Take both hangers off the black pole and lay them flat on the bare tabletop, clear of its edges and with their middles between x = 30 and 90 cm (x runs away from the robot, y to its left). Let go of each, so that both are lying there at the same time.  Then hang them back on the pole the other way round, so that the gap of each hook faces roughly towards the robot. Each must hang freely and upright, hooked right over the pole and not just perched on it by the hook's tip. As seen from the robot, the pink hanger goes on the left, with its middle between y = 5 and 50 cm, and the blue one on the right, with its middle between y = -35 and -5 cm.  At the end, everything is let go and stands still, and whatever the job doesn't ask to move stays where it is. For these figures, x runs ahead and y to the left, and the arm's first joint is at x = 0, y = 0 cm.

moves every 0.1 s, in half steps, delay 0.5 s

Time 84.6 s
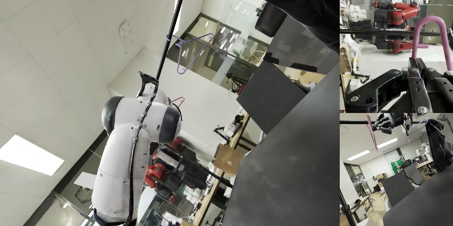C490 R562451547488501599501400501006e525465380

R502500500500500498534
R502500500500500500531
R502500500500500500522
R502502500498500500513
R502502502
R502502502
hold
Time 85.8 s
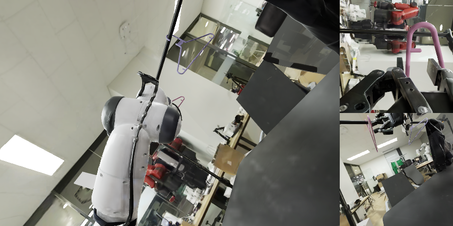C490 R562450547488501599500400500040e525465380

R504502474
R506502452
R508502436
R499500442
R491498445
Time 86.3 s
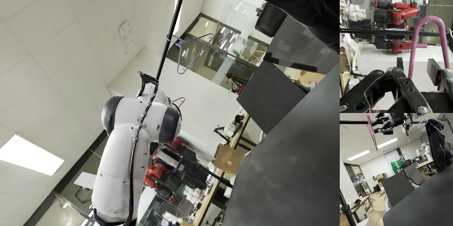C490 R562450547488500599500400500040e525465379

R484498454
R481498460
R481496464
R481496468
R483494470
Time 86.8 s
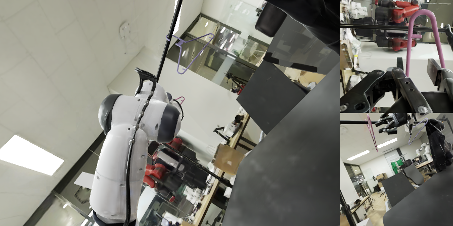C490 R566451540489501599499400501040e524465374

R483494470
R483494470
R484494473
R484492477
R481492482
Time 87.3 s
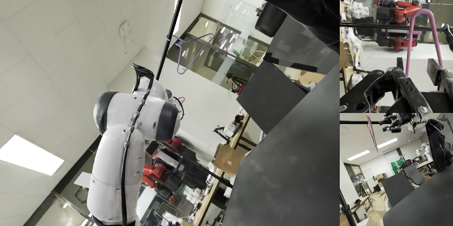C490 R566451535489502599499400502040e523464369

R481490488504498504500
R481490490504498504500
R483490492504498504500
R485490491504498504500
R487490491
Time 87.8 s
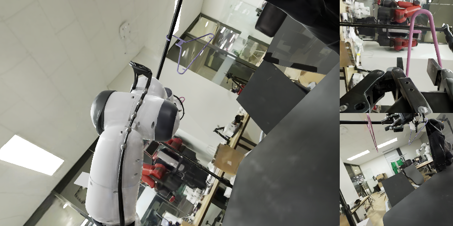C490 R567451531489503599498400503040e522464366

R493494493
R496496496
hold
hold
hold
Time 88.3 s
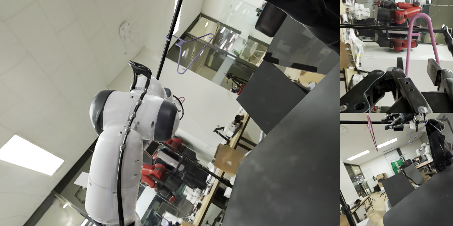C490 R565451531488503599499400502040e522464365

hold
hold
hold
hold
hold
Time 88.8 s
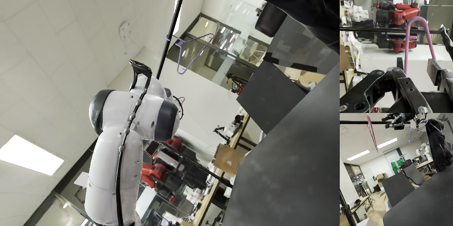C490 R564450530487502599501400502040e522465364

hold
hold
hold
hold
hold
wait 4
